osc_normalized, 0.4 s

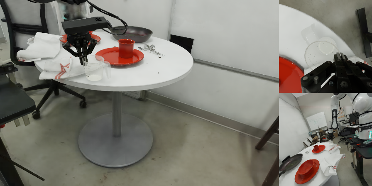R 398 -239 78, 10 -3 -99, -93 35 -10, 3. Camera -1 -801 357, 70 50 -52, 62 -78 7

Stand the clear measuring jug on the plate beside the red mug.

[0.007, -0.002, 0.151, 0.004, 0.000, 0.003, 0.99]
